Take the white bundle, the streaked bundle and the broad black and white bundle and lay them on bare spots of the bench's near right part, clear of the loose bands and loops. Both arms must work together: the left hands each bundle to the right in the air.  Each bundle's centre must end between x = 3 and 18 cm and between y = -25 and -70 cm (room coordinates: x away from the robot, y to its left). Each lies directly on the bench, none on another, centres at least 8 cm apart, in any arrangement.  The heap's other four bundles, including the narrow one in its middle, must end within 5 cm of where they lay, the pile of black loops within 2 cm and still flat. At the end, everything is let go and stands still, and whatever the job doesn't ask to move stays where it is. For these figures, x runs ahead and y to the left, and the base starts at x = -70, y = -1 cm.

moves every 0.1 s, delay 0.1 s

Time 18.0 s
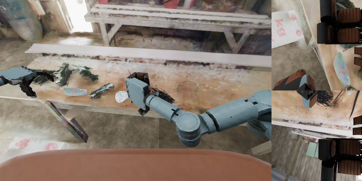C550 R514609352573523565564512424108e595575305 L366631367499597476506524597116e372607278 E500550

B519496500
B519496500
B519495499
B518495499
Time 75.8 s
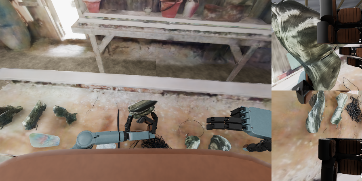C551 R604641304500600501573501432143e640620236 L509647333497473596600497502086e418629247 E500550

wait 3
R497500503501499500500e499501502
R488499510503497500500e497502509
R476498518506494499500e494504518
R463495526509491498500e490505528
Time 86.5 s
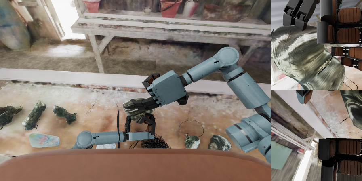C551 R523614346493546589598489514143e603599298 L509648333497473596600498502084e417630247 E500550

Re495503499
Re496503499
hold
hold
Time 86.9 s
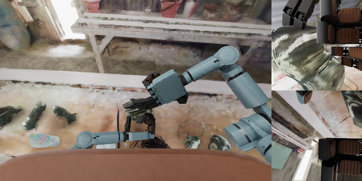C551 R523613347492545589599490514143e603599298 L509648333497473596600498502084e417630247 E500550

hold
hold
hold
hold
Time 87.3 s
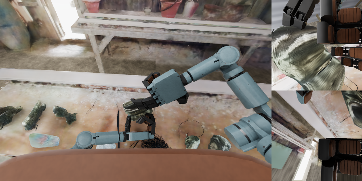C551 R523613347492545589599490514143e603599298 L509648333497473596600498502084e417630247 E500550

R504497497
R508493493
R508491489
R507490486501501499500
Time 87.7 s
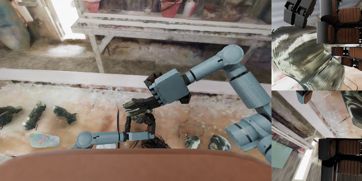C551 R525610344492545589599490514143e604599298 L509648333498473596600498502084e417630247 E500550

R499496488502501497500
R492502491502501497500
R490504492501502497500
R494502495
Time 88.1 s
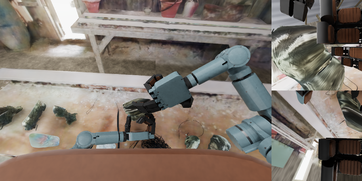C551 R524610340497544590598485511143e604600297 L509648333498473596600498502084e417630247 E500550

R494502495502501498500
R491503492502502497500
R490503491502501497500e487504498
R494502495e489504498
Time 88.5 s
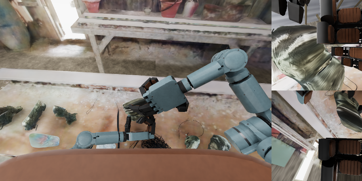C551 R520610337501541591598481508139e602601297 L508649333497474596600498502084e417630247 E500550

R493504497500501499500
R493507497500501498500
R493507497501500498500
R494506498501501498505
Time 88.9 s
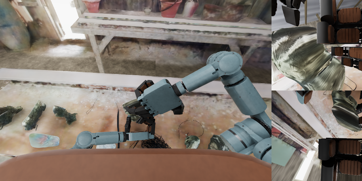C551 R517612335502540592598480507136e598602296 L508649333497474597600498502084e417630247 E500550

R495506497501501498506
R495506498500501499506
R496505498500501499507
R497504498500500499509e492504497
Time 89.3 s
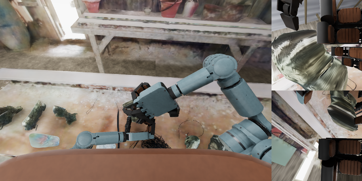C551 R515614335504539592597478505132e596602296 L508649332497474597600498502084e417630247 E500550

R497504499500500499509e491504497
R497504498500501499510
R497504498500501499511
R497504499500501499511
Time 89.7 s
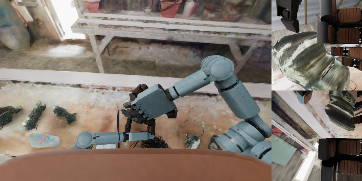C551 R513615334505538592597477505130e594603295 L508649332497474597600498502083e417630247 E500550

R498504499500500499512
R498503499500500499512
R498503499500501499513
R499503499500500499513
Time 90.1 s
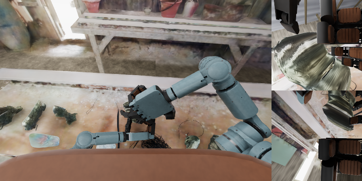C551 R512616334506538592597476504128e593603295 L508649332497474597600498502083e417630247 E500550

R499503499500500499514
R499503499500501499514e494504497
R499503499500501499514e493505496
R499503499500500500514
